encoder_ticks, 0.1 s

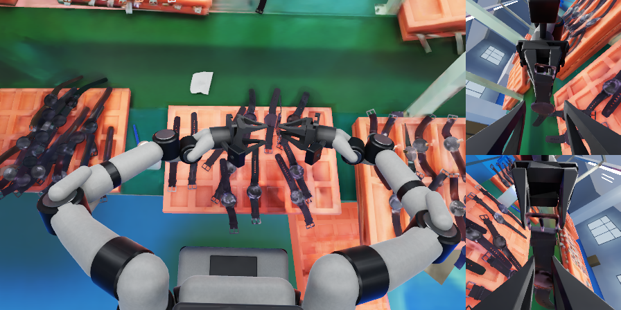R joints -45 55 -63 -78 -3 -64 -8, 438 -107 218, 18 97 -14, 60 0 80, 19. L joints -50 45 -72 -98 -3 -33 -5, 417 -53 233, 19 -97 -17, -62 2 -79, 45. Camera 53 15 1171, 31 1 -95, 4 -100 1
1535,2674,1333,1159,2011,1323,1960,19,1474,2558,1228,932,2012,1674,1995,45

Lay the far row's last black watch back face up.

1542,2671,1334,1162,2014,1325,1965,11,1476,2539,1223,920,2011,1700,2002,46
